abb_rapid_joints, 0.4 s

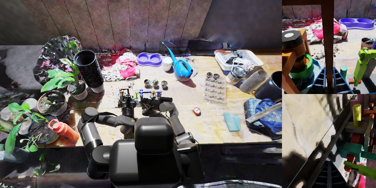R joints -32 -19 14 -85 -60 58 134, 498 12 20, 41 72 -56, 27 48 83, 0. L joints -75 44 -98 -117 -12 92 -27, 503 103 108, 97 2 -24, 2 -100 0, 12. Camera -89 27 1154, 51 -2 -86, -3 -100 1
T_ROB_R: MoveAbsJ [-31.8,-19.2,13.7,-84.7,-60.0,57.6,133.9], vmax, fine, tool0;
T_ROB_R: g_MoveTo 0.0;
T_ROB_L: MoveAbsJ [-75.4,44.4,-98.3,-117.5,-12.3,91.8,-27.1], vmax, fine, tool0;
T_ROB_L: g_MoveTo 11.7;

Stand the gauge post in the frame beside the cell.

T_ROB_R: MoveAbsJ [-31.4,-19.3,14.2,-84.4,-59.4,57.8,134.0], vmax, fine, tool0;
T_ROB_L: MoveAbsJ [-73.7,44.5,-96.6,-116.5,-13.5,90.8,-25.6], vmax, fine, tool0;
T_ROB_L: g_MoveTo 0.0;
